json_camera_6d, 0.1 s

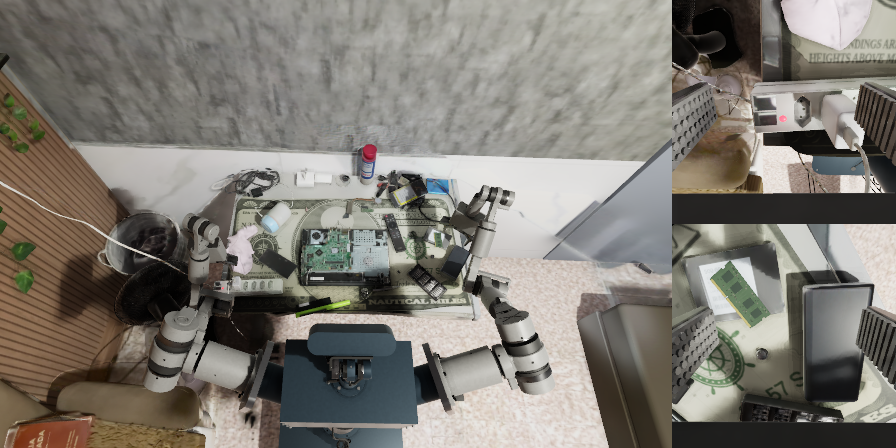R 449 51 1415, 1 45 89, 80 53 -28, 81. L -411 159 1330, -1 52 86, 100 -1 2, 81. Camera 1341, 1 -51 -86
{"right": {"position": [0.449, 0.051, 1.415], "rotation": [0.597, -0.721, 0.352, 0.802, 0.530, -0.276], "gripper": 0.081}, "left": {"position": [-0.411, 0.159, 1.330], "rotation": [-0.021, -0.857, 0.515, 1.000, -0.015, 0.017], "gripper": 0.081}}

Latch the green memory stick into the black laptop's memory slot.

{"right": {"position": [0.446, 0.038, 1.436], "rotation": [0.810, -0.531, 0.248, 0.586, 0.722, -0.369], "gripper": 0.081}, "left": {"position": [-0.411, 0.159, 1.330], "rotation": [-0.022, -0.857, 0.515, 1.000, -0.015, 0.017], "gripper": 0.081}}
